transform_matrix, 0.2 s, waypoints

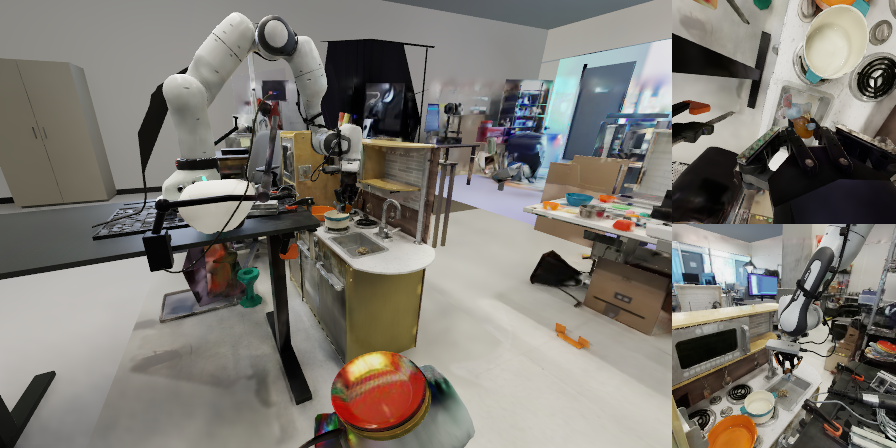R 553 -20 219, -6 1 -100, 94 35 -5, 34. Camera 62 -1099 567, 36 87 -34, 93 -38 0
matrix: -0.346 0.936 -0.060 0.553 0.938 0.347 0.014 -0.020 0.034 -0.052 -0.998 0.219; gripper: 0.034

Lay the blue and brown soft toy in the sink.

matrix: -0.364 0.931 -0.026 0.565 0.931 0.364 -0.003 -0.056 0.007 -0.025 -1.000 0.216; gripper: 0.000
